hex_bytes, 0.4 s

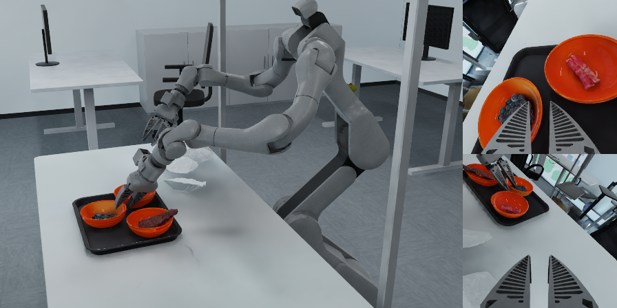R -340 707 2097, -49 69 -53, -87 -35 36, 35. L -377 805 1687, -57 78 26, 74 35 57, 35. Base. Camera 864, 0 34 94, 100 0 0

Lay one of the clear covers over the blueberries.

800800800800800800B36A5F83B41C8B68F87CAB3D800800800
